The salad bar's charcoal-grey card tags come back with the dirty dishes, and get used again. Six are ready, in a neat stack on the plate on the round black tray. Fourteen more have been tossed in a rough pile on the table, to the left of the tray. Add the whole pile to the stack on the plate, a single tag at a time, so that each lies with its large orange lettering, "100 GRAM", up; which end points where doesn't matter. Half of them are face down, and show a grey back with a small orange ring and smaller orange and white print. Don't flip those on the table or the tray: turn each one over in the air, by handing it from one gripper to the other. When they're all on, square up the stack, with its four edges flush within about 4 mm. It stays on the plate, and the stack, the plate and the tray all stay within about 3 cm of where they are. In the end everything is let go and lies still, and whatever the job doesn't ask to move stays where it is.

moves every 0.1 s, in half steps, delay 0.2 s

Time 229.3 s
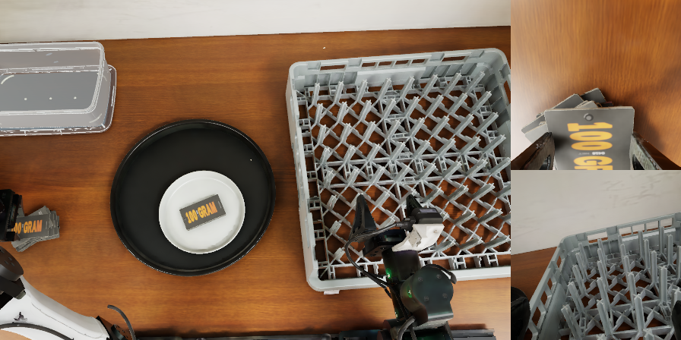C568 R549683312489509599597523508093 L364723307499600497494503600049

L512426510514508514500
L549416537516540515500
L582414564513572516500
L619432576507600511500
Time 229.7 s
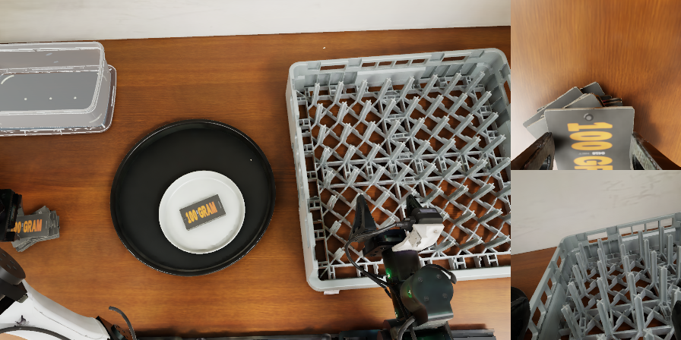C568 R549683312489509599597523508093 L366719309496600502498498600049

L634450570501614508500
L639460553498618509500
L643462543498620509500
L643460530498622509500
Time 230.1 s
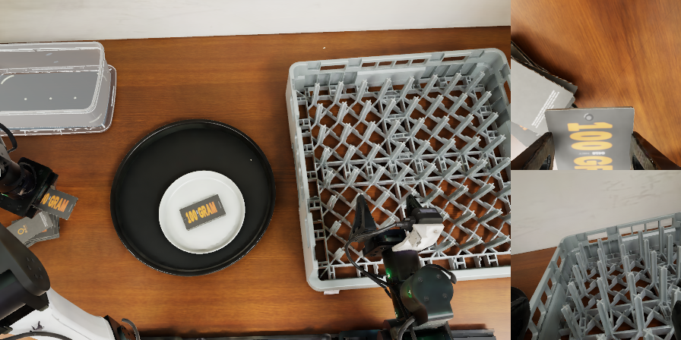C568 R549683312489509599597523508093 L387714324495600507553497585049

L640462523501622508500
L642464512501622508500
L642466502499622507500
L642466489499622507500
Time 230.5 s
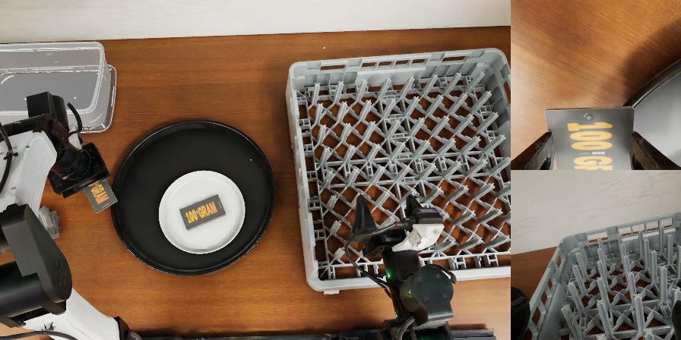C568 R549683312489509599597523508093 L412712330498600507594499535049

L639468484501622506500
L635468470501622506500
L633470463501624506500
L626470452501620506500
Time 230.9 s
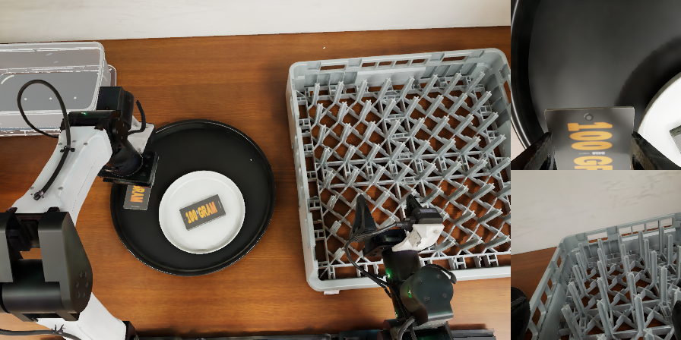C568 R549683312489509599597523508093 L437712330500600504596501471049

L618472449500618503500
L591472450500600503500
L570474454502582501500
L543478466502556501500
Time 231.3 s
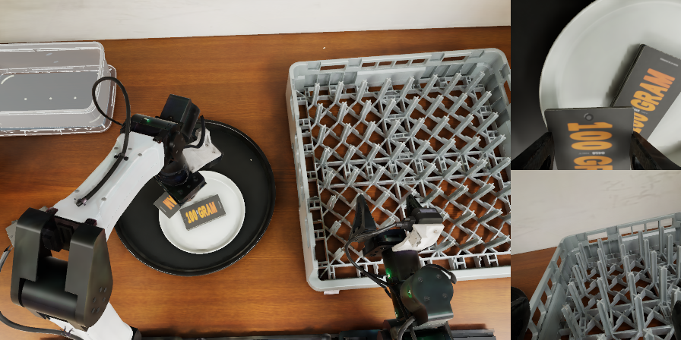C568 R549683312489509599597523508093 L458712323500600501560500420049

L525480472500538500500
L508480481500522500500
L500482484500512500500
L499482486502506501500
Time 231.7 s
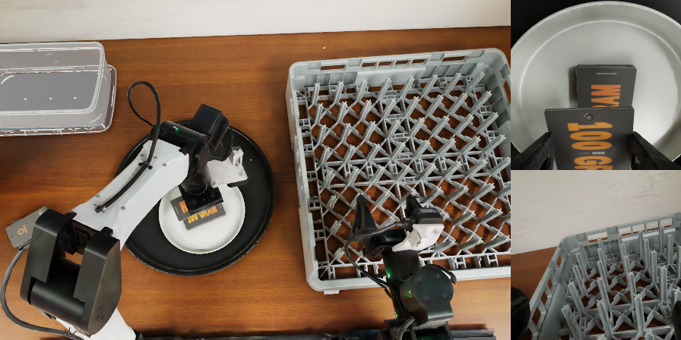C568 R549683312489509599597523508093 L464712320500600500539500408049

L499482486
L499482486
L497480487
L497480487
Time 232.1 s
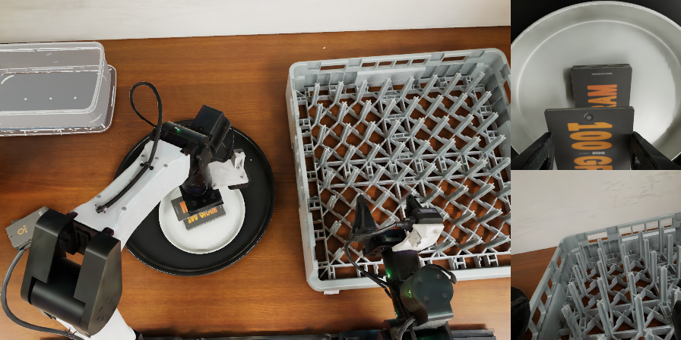C568 R549683312489509599597523508093 L465712319500600499537500407049

L498480493
L498482499
L498490499
L498496499
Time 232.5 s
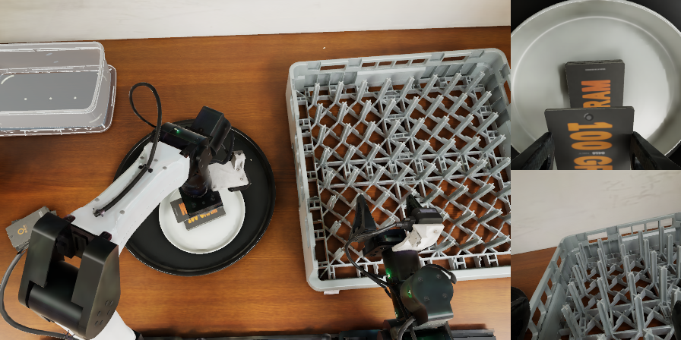C568 R549683312489509599597523508093 L465711318500600500537500407049

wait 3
L502504501
L503508503501500498500
L509522505505500497500
L514534508507500495500
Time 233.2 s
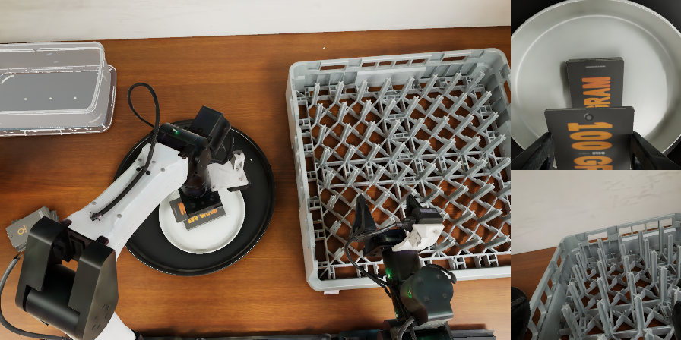C568 R549683312489509599597523508093 L464710318499600500536500407049

L518544509505502497500
L518552507504500498500
L511552499497500500500
L502554491489498504500
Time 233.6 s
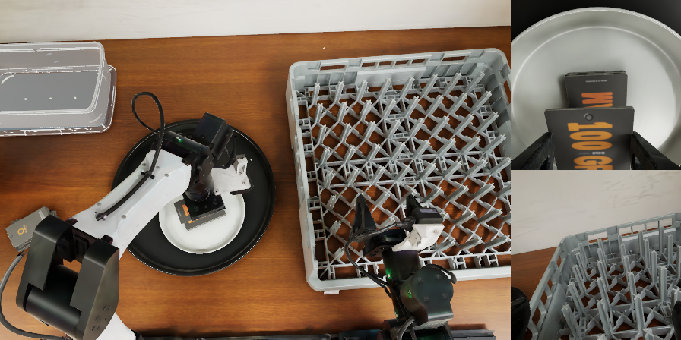C568 R549683312489509599597523508093 L467715319502600505535504406049

L497546495489496504500
L500538497492496504500
L500528500493496502500
L502524501494496501500
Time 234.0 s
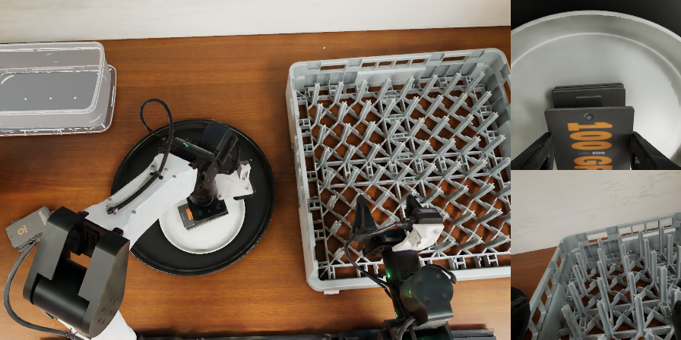C568 R549683312489509599597523508093 L467720317500600502534501406049

L502522504
L502520504
L502520504
L502518504
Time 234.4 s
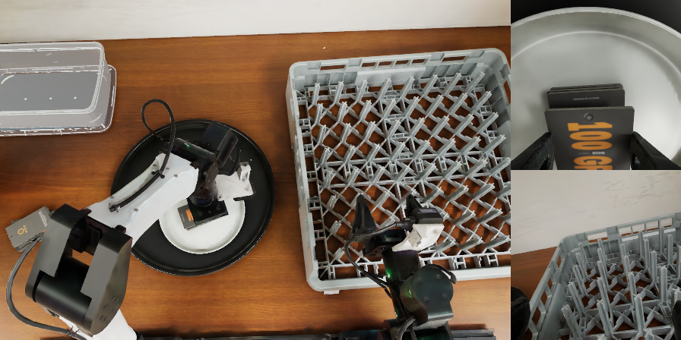C568 R549683312489509599597523508093 L467721317500600501534501406049

L502514504
L502506504
L503502503
L503500503
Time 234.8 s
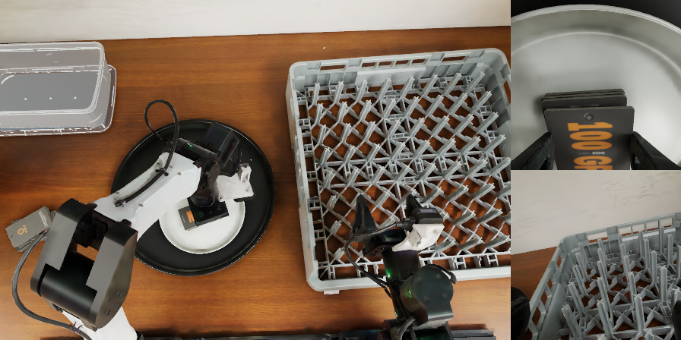C568 R549683312489509599597523508093 L467723317499600499535500406049

hold
hold
L503498503
L503498503
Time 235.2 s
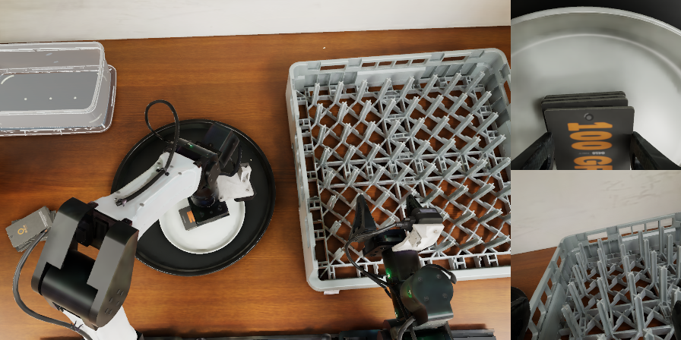C568 R549683312489509599597523508093 L467723317499600499535499406049

hold
L500498503
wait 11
L502498501502500501514
L500498500502500501510
L499488502503500500500
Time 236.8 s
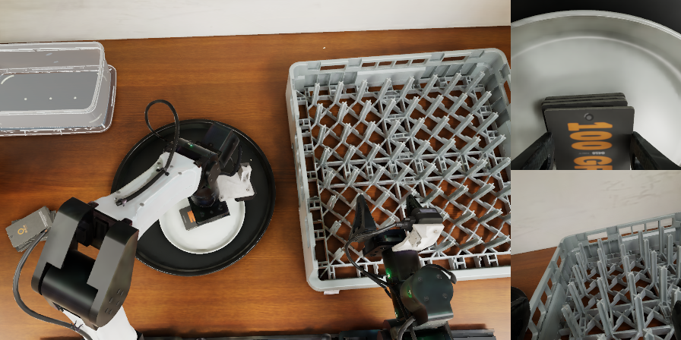C568 R549683312489509599597523508093 L467723317500600499535499406055

L499478502507500498500
L492452507515494494500
L485426509523486490500
L453426524522450489500
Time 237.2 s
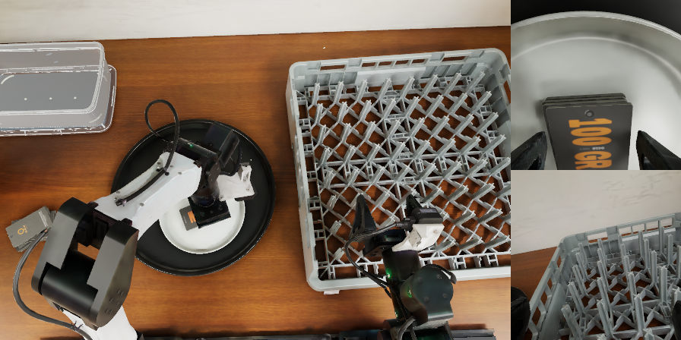C568 R549683312489509599597523508093 L467722318500600500535500407059

L415446532514418489500
L387474532504390488500
L379482528500378487500
L377482524501372486500
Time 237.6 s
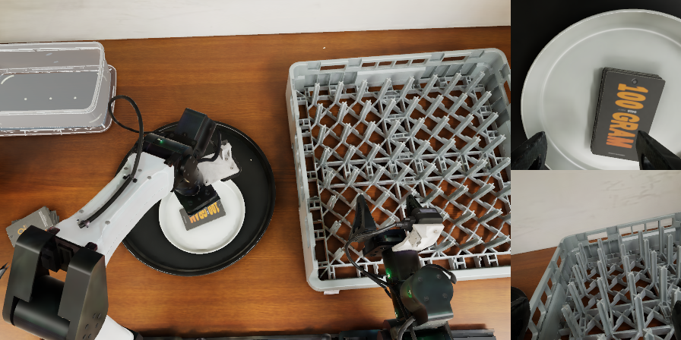C568 R549683312489509599597523508093 L457712325504599513565507424059

L376480523503370484500
L375476518505368484500
L375476515505368484500
L373478505505366484500
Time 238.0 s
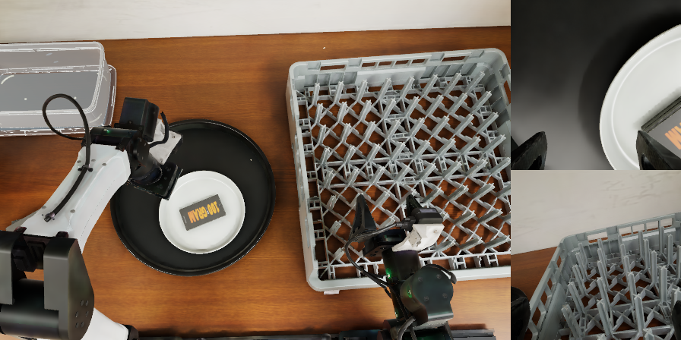C568 R549683312489509599597523508093 L436711330501599515598502481059

L370482498505366484500
L372490484504366483500
L371496475504366483500
L373502467502368481500
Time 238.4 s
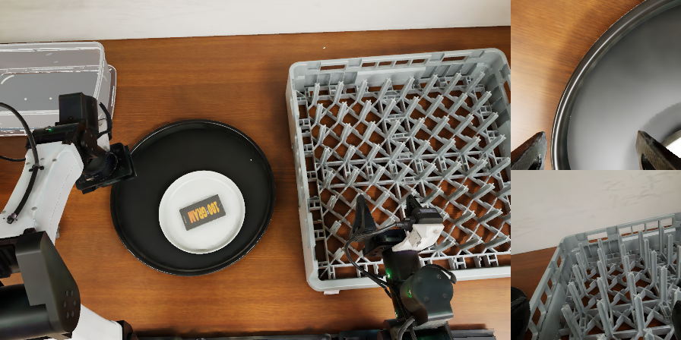C568 R549683312489509599597523508093 L413708331496598518587494549059

L373504459502368481500
L374508449502366481500
L374510439502364481500
L380514429501370483500
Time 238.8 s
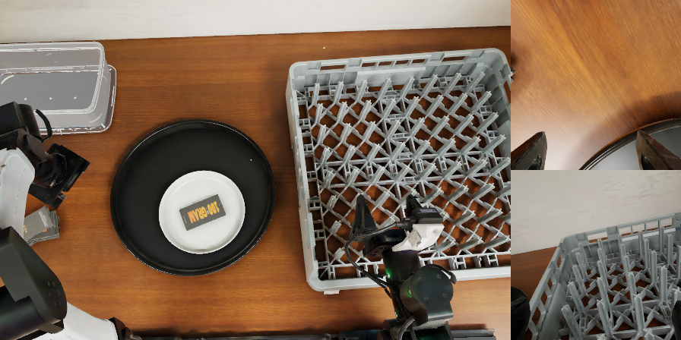C568 R549683312489509599597523508093 L391708326492598517535487593059

L387516424501376483500
L405520423500394484500
L418524426499408486500
L447536439493436487500
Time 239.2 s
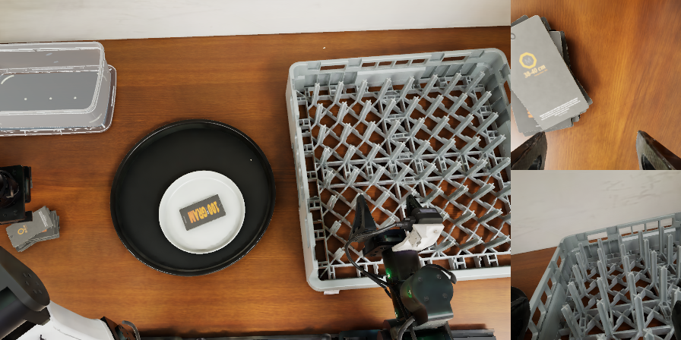C568 R549683312489509599597523508093 L370710314489599513471484594059

L466544450490458487500
L489550466489478486500
L500548474487488487500
L511540486489498488500
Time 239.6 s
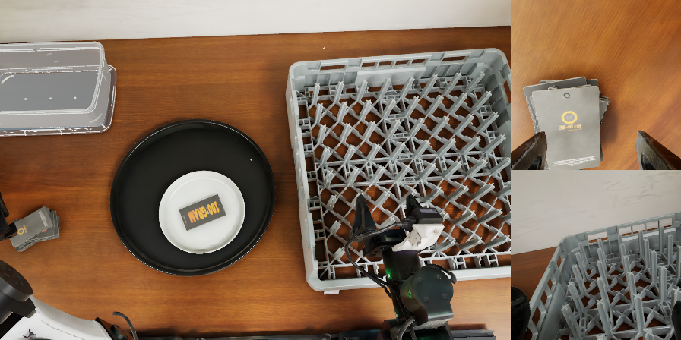C568 R549683312489509599597523508093 L362717307493599507446490583059

L516532493489504491500
L513522493492504494500
L511516493492502494500
L509512492493502497500
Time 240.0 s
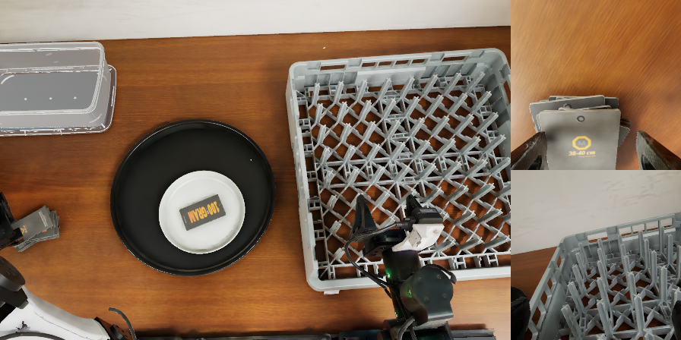C568 R549683312489509599597523508093 L363722305497600503444496583059

L508510493494502498500
L509508492494502498500
L511508493495502496500
L511508493495502496500
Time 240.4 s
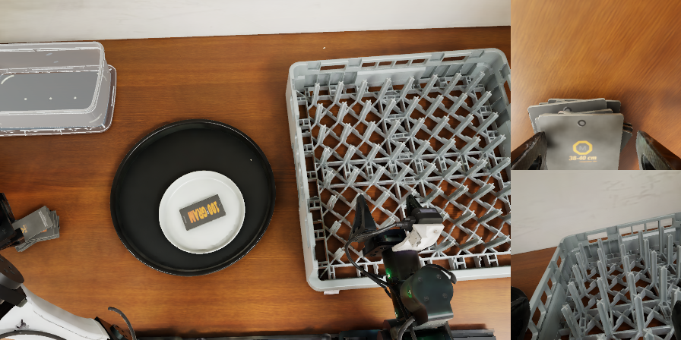C568 R549683312489509599597523508093 L363722305498600503444496583059

L511508493495502496500
L509508492495502496500
L507508495
L508508496
L508506496
L505506497
L504504498
L503504497
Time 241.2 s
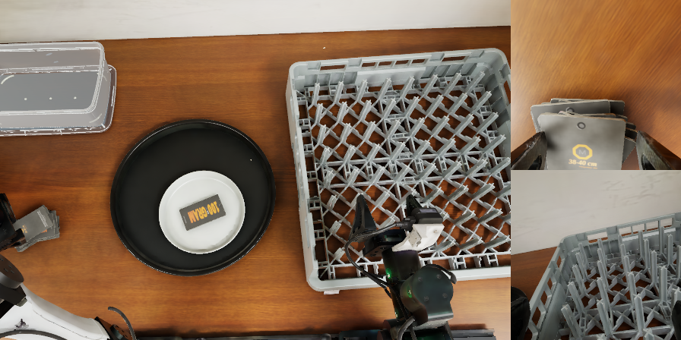C568 R549683312489509599597523508093 L364723305499600502445497583059

L503502497
L503502497
L503502497
hold
L503502497
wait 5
L501494498500500503500
L501484498502500504500
L501462498508500509500
L500438500511500514500
L499442502505500507500
L493452505497500497500
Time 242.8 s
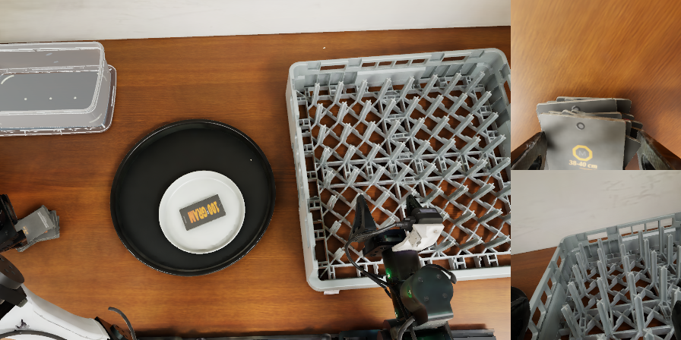C568 R549683312489509599597523508093 L366722304499600502445498584059

L484464510
L472472521505498507500
L479478516507498508500
L479476516507498508500
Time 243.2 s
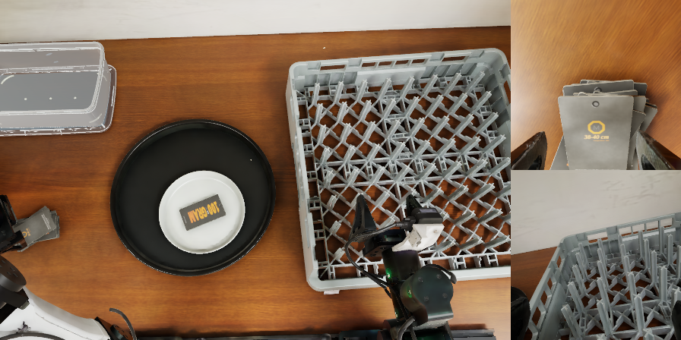C568 R549683312489509599597523508093 L367719302504600497446504584059

L479476516507498508500
L479476516508498509500
L484482513507498508500
L489486507503500505500
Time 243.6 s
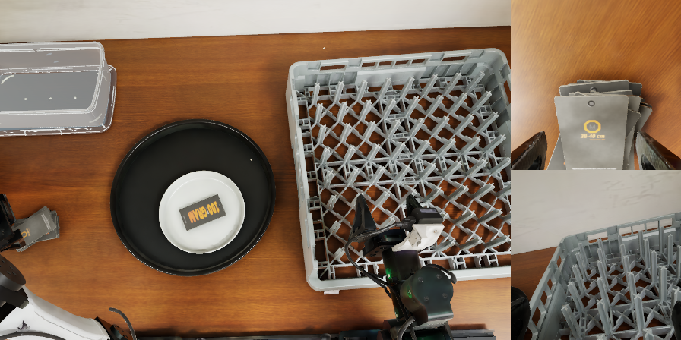C568 R549683312489509599597523508093 L366718304502600499446503584059

L491488505
L493490505
L497494500
L498494499
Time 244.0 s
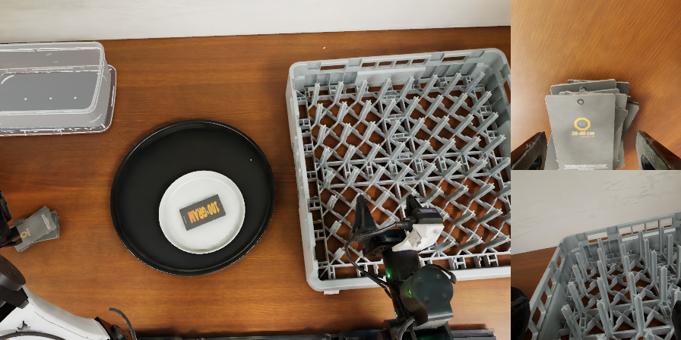C568 R549683312489509599597523508093 L365717304501600499445501584059

L498494499
L498494499
L498494499
L498494499
L498496499
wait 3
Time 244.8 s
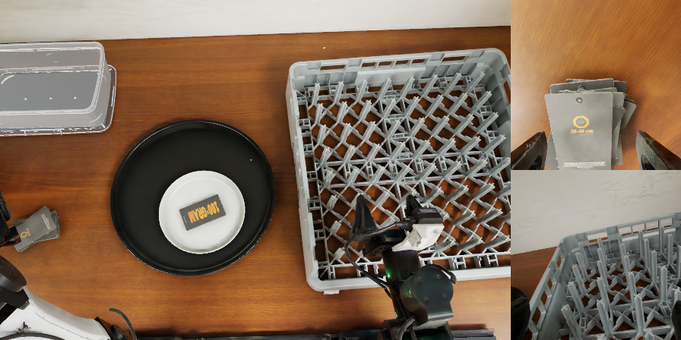C568 R549683312489509599597523508093 L365716304501600500445500584059

L506504505502500501500
L512504510503502503500
L518516509506502505500
L524530502506500505500
L523542485500496497500
L516544474493492492500
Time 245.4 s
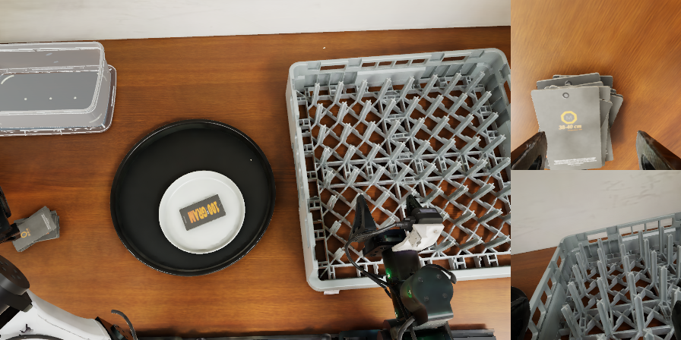C568 R549683312489509599597523508093 L365716307495600505447493585059

L510538478492494491500
L511540483492496491500
L511538483492496491500
L511540483492496491500
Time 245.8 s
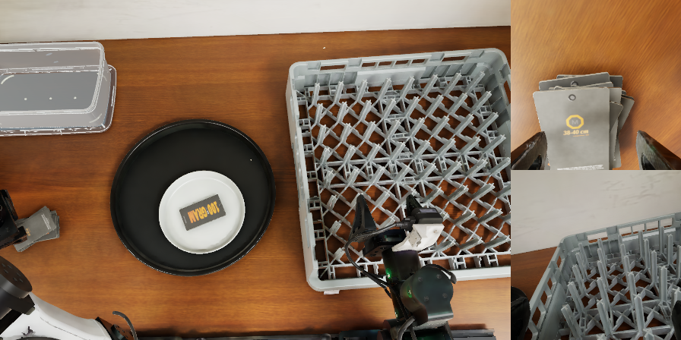C568 R549683312489509599597523508093 L366718306496600505446494584059

L511540483492496491500
L511540483492496491500
L512538482492496491500
L511538483492496491500
L510532485493496492500
L503516490497498495500
L501504496
hold
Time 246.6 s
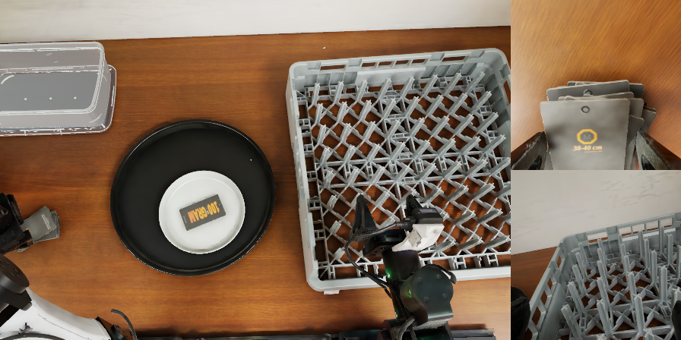C568 R549683312489509599597523508093 L368723304499600501445499583059

hold
hold
L500502500
L500504500
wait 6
L500502500500500500486
L500502500500500500486
L501502498500500500492
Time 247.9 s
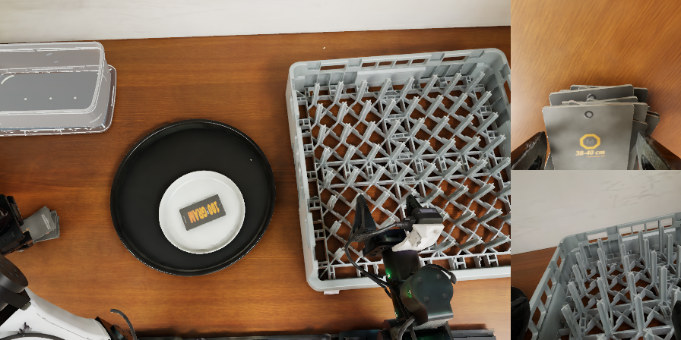C568 R549683312489509599597523508093 L368723304500600501445499583053

hold
hold
hold
L501502498500500500506
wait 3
R500490500500500500485 L501492498500500503508
R500482500502500501485 L500482500503500505500
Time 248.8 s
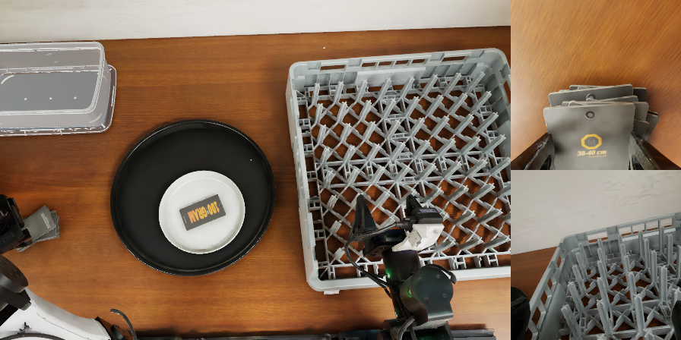C568 R549683312489509599597523508093 L368723304500600501444499583048

R487460503504494508493 L500452500510500513500
R475436506506488515500 L500422500516500518500
R448412510505474532500 L514386514531504522500
R425406514505462545500 L526360531544506528500
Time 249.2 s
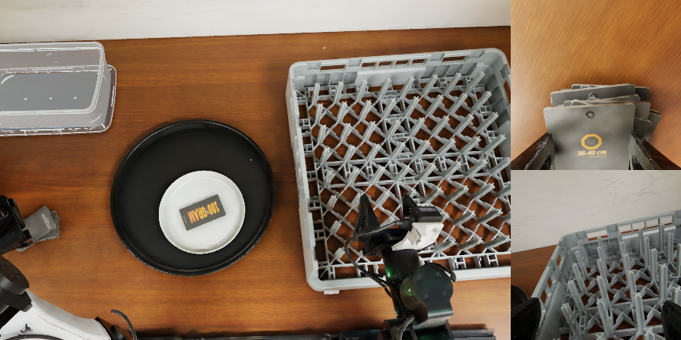C568 R549681313488509599596525509079 L369722303498600503445496583048

R405410516499450556500 L553364546556512522500
R395418515492444561500 L577378554563518515500
R387424512485440560500 L600396558563526505500
R384426509482438560500 L611404556562530499500
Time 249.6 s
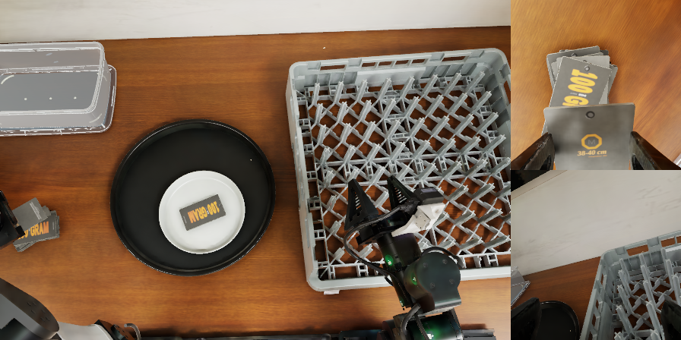C568 R537668316467503594584546528079 L373703307484595527450468581048

R384432507478438556500 L619406550561534498500
R384438504473436555500 L624408544562536496500
R385446499469434552500 L627412533559540494500
R386452495465434549500 L631416526558542492500
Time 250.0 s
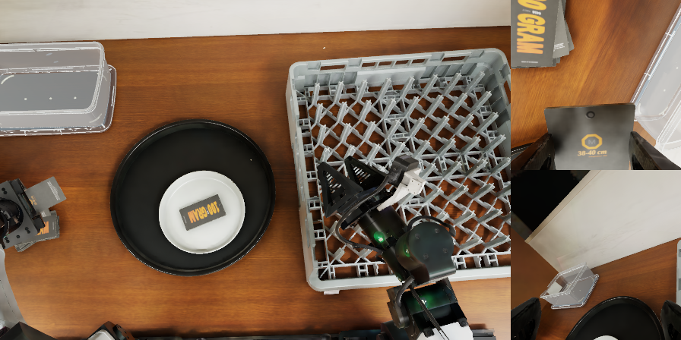C568 R519659320440498580556570544079 L388691314488581557463443573048

R387462491462432544500 L634422516556546491500
R388474486459432539500 L636426507554548490500
R390480480457432534500 L637430495552550490500
R394488476455430530500 L639434487552552490500
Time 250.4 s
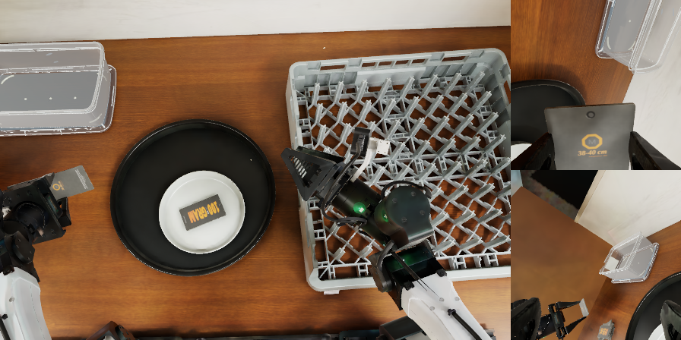C568 R502655322418494557524587542079 L406682317502562578476424560048

R397502471453430524500 L638440475549556491500
R401512466451430519500 L636444466546558491500
R406526457449430513500 L635452454545560492500
R410536453448428507500 L634456446543562494500
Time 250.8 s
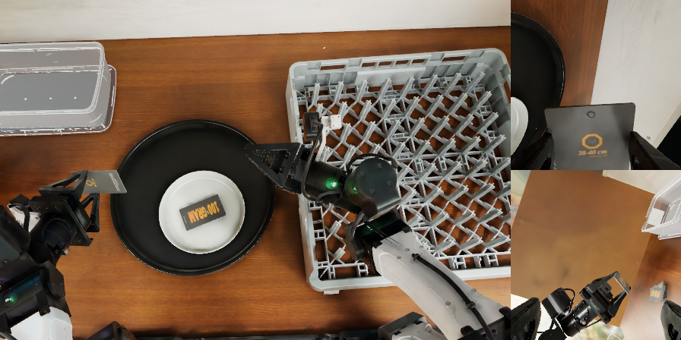C568 R485656320405491529498597526079 L424674315523540589487411543048

R417546446449430500500 L627466438538562495500
R424552441450430495500 L619470432537562496500
R437542438461442494500 L601474435531554497500
R447532439469452493500 L585480440527548499500
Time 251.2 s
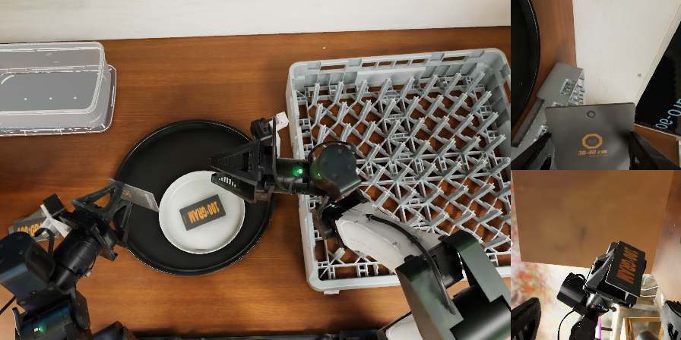C568 R471665314401491496491600499079 L441671308547521586496403525048

R465514448483466496500 L563482453520538498500
R475500461491478498500 L549484462514530499500
R484496479496486499500 L537484470511522499500
R487494487500492500500 L527484476510516500500
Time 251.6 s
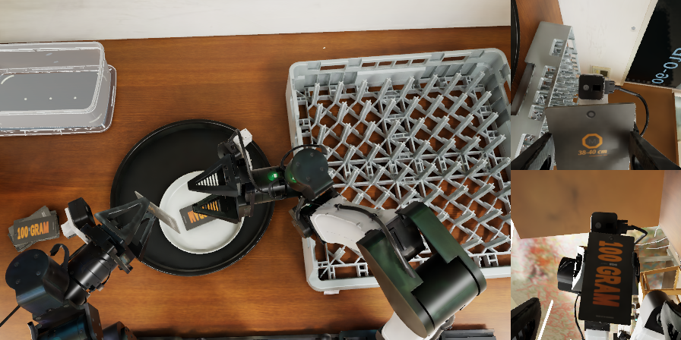C568 R465670305403492477495599484079 L450670302562512578499401517048

R491494495 L522486479507512501500
R491494498 L519486482507510501500
R491494498 L518486484507510501500
R491494498 L517488485507508501500
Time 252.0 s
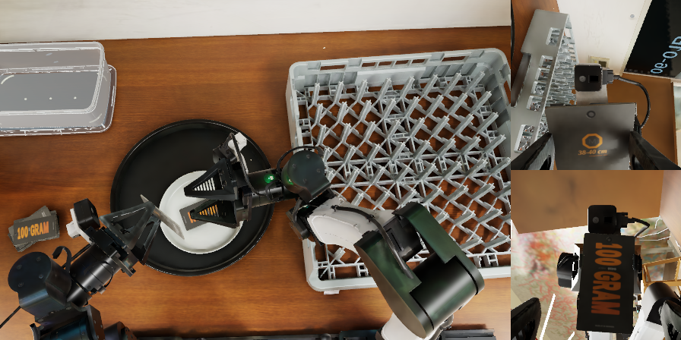C568 R464669303404492475496599483079 L451670301564511576499401515048

R493496499 L517486485507508501500
L512488489504506501500
L508492493
L504494495
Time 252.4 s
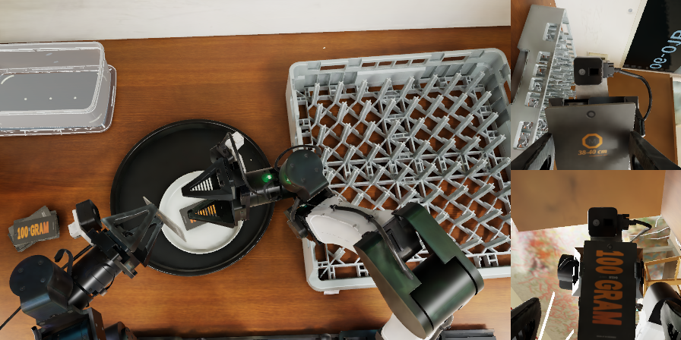C568 R463668303404491474496599484079 L453669300566509574500401513048

L503494497
L501496498
L500496500
L500496500
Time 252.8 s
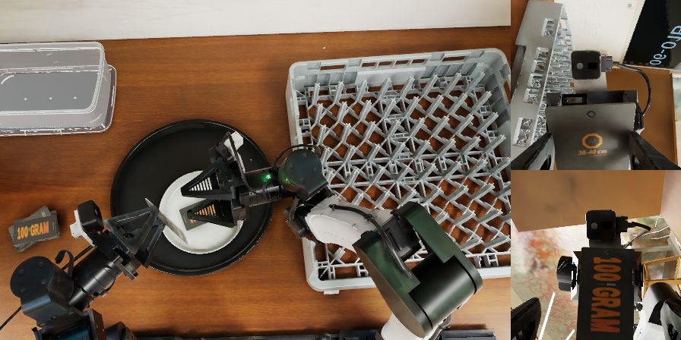C568 R463669303404492474496599484079 L454669299567509574500401513048

L499496502
L499494502
L499496502
L499494502
L499494502
L499496502
L499496502
hold
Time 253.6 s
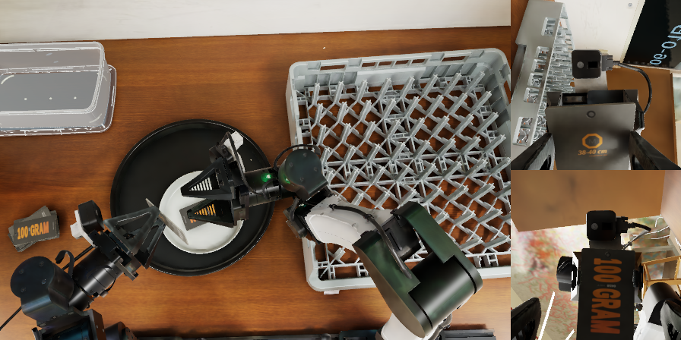C568 R463669303404492474496599484079 L454669299567509574500401513048

hold
hold
hold
R497500495500498500500
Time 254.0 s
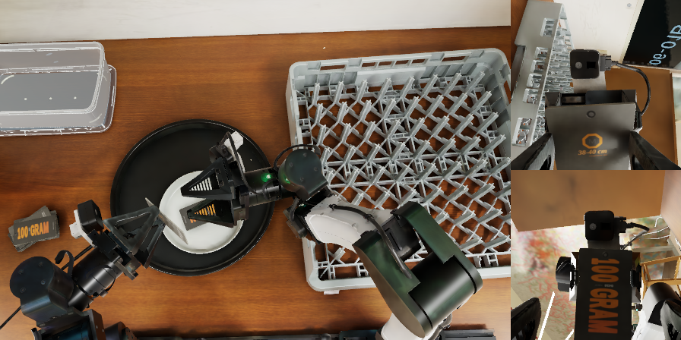C568 R463669303404492474496599484079 L454668299567509574500401512048

R493500489
R485498475498492499500
R478496464500488497500
R476494463501488498500
R480488464504488501500
R489486473504492501500
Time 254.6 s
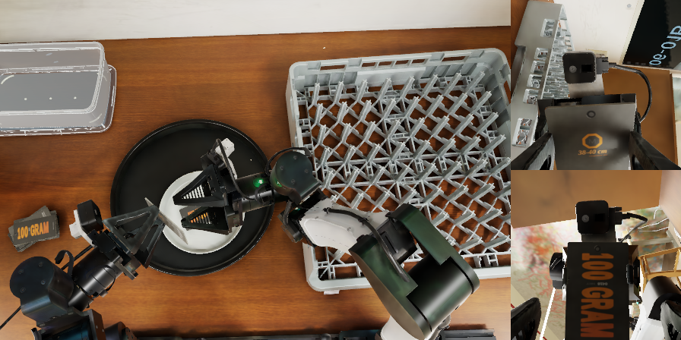C568 R459670298405493468499598482079 L454668299567509574500401512048

R494486479504494501500
R499484489505496504500
R502480491506498505500
R504482495505498504500
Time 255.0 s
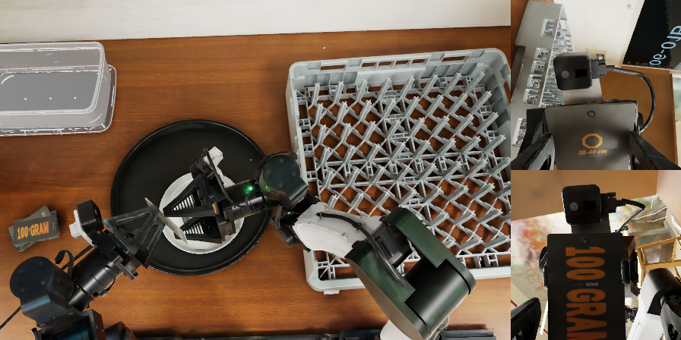C568 R457670295407495464502598481079 L454668299567509574500401512048

R504484495505500504500
R504482495505500504500
R504484495
R504484495
R503486497
R503490497
R501496498
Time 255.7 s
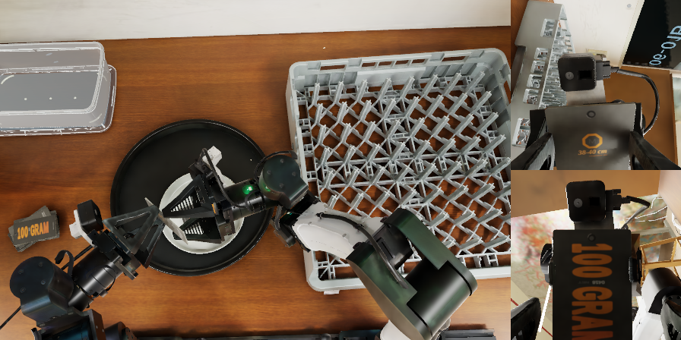C568 R457669294407494464500599483079 L454668299567509574500401512048

hold
hold
hold
R500500500500500500466
R500500500500500500466
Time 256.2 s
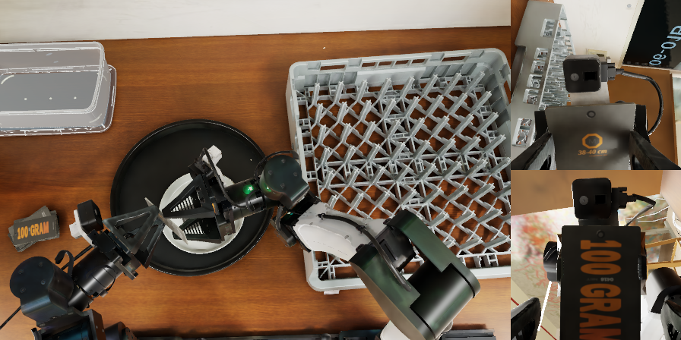C568 R457668294407494464500599484079 L454668299567509574500401512048

R500500500500500500484
hold
hold
hold
